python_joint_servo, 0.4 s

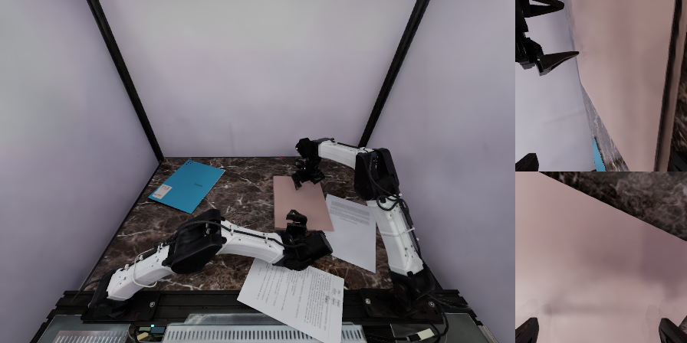R joints 25 139 120 -61 4 2, 477 -221 38, 17 0 -99, 33 -94 6, 91. L joints -80 149 113 -18 -67 44, 256 -121 54, 94 -5 -34, -33 12 -94, 96. Camera -165 3 675, 76 0 -65, 0 -100 -1
right.servo_j([0.429, 2.425, 2.094, -1.073, 0.073, 0.028])
right.gripper.move(0.091)
left.servo_j([-1.393, 2.594, 1.973, -0.313, -1.167, 0.773])
left.gripper.move(0.096)

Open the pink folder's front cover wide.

right.servo_j([0.386, 2.341, 2.097, -1.192, 0.037, -0.408])
right.gripper.move(0.090)
